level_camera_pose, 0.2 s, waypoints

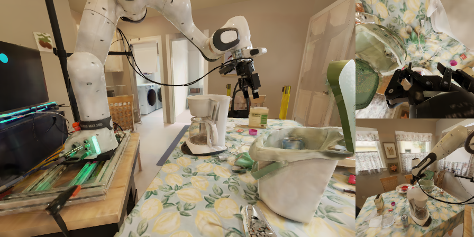R 334 101 660, 23 97 -12, 1 12 99, 85. Camera 407, -1 27 96, 100 4 0
R584525415523597488501512599085

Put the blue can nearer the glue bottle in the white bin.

R579520428522597487503513599085
